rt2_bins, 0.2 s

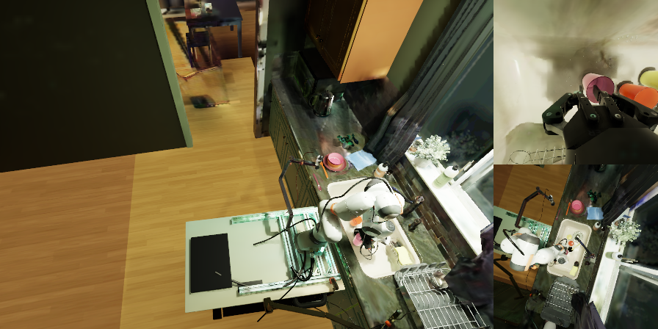R 354 -17 -126, -9 8 -99, -5 99 9, 30. Camera -558 -589 1702, 7 60 -80, 99 -12 0

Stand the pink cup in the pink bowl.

0 128 128 128 128 128 128 164
